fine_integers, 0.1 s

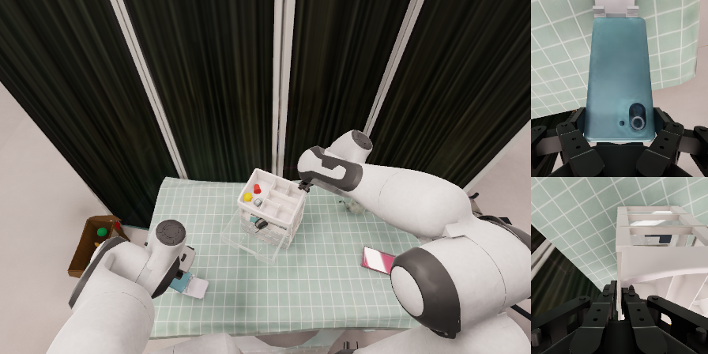R 561 -80 248, 21 37 -90, -88 48 -1, 5. L 301 413 177, 11 40 -91, -96 28 1, 72. Camera -45 71 1073, 62 -2 -79, -3 -100 0
56089,-8031,24812,-13978,23529,3054,513,30125,41334,17728,-16623,22323,3678,7226

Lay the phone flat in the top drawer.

55896,-8310,24418,-13786,23770,3043,0,30325,42619,26112,-16662,22232,3659,3227
